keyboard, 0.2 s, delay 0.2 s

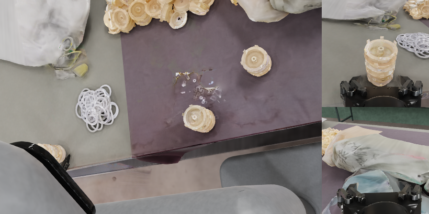R 202 624 244, -39 59 71, 88 2 47, 88. L -840 848 74, 1 58 82, 100 -1 0, 87. Camera 848, -47 86 20, 88 48 0

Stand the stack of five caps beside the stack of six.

L> r25 s30
